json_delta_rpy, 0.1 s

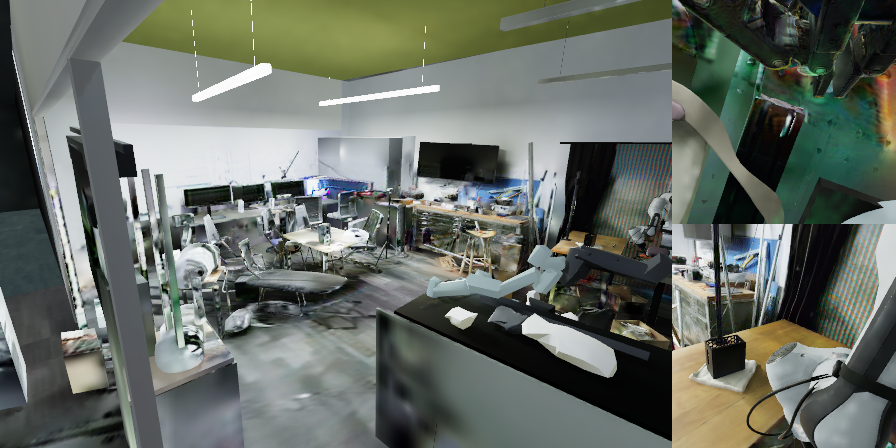R 129 111 19, -48 -18 -86, 36 -93 -1, 10. Camera -24 4896 1231, 71 -66 -25, -68 -73 0

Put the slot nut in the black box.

{"arm": {"grip": 0.00}}
